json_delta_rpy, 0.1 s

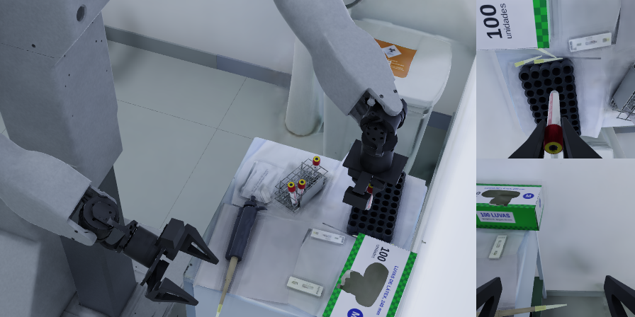R 413 -243 137, 93 0 -38, 0 -100 -1, 89. L 638 50 152, 1 7 -100, -99 10 0, 15. Base. Camera 724 -864 1248, -24 61 -75, 93 36 0

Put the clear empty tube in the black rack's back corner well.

{"right": {"grip": 1.00}, "left": {"position": {"x": 1.1, "y": 0.3, "z": -2.7}, "grip": 0.11}}
